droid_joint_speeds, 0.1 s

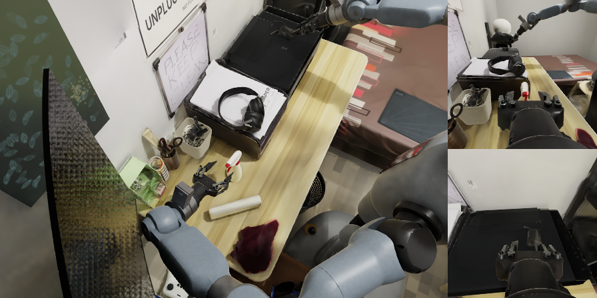R joints -130 -40 84 73 108 -28 0, 739 -329 230, 67 19 -72, 28 -96 0, 43. L joints 122 14 -65 -78 -77 -19 70, 460 305 220, 20 -88 -42, -97 -22 1, 67. Camera 145 566 1141, 35 -30 -89, -65 -76 -1

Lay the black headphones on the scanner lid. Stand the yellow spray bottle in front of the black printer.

[0.14, -0.19, 0.00, 0.17, -0.20, -0.16, -0.36, 0.60, 0.00, 0.00, 0.00, 0.00, 0.00, 0.00, 0.00, 0.34]
